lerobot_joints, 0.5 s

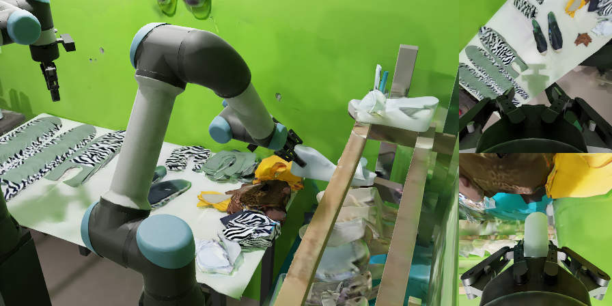R joints -185 -56 106 -149 -146 -101, 603 -407 166, 1 -83 -56, 100 1 0, 43. L joints -203 -117 116 -89 -90 17, 328 286 371, 0 0 -100, -64 -77 0, 85. Camera -633 -706 937, 78 35 -52, 41 -91 0
{"right_j1.pos": -185.4, "right_j2.pos": -56.3, "right_j3.pos": 105.7, "right_j4.pos": -148.8, "right_j5.pos": -145.7, "right_j6.pos": -101.0, "right_grip.pos": 51, "left_j1.pos": -203.0, "left_j2.pos": -117.0, "left_j3.pos": 116.1, "left_j4.pos": -89.3, "left_j5.pos": -90.0, "left_j6.pos": 17.0, "left_grip.pos": 100}

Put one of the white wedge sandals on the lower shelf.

{"right_j1.pos": -186.0, "right_j2.pos": -55.9, "right_j3.pos": 105.9, "right_j4.pos": -149.6, "right_j5.pos": -144.2, "right_j6.pos": -101.7, "right_grip.pos": 4, "left_j1.pos": -203.0, "left_j2.pos": -117.0, "left_j3.pos": 116.1, "left_j4.pos": -89.3, "left_j5.pos": -90.0, "left_j6.pos": 17.0, "left_grip.pos": 100}
